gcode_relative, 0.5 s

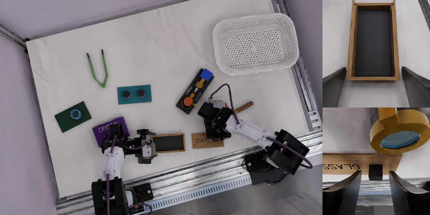R 143 -115 20, -17 3 -99, -18 -98 0, 38. L 183 145 29, -16 -89 -43, -98 18 -1, 86. Camera 219 108 1322, 8 -2 -100, -26 -97 0

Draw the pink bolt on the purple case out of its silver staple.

T1 G91 G1 X6.2 Y5.3 Z19.2 A3.3 B-4.0 C-0.2 S40.2
T2 G91 G1 X-1.6 Y8.1 Z28.2 A2.0 B-4.6 C3.1 S78.6
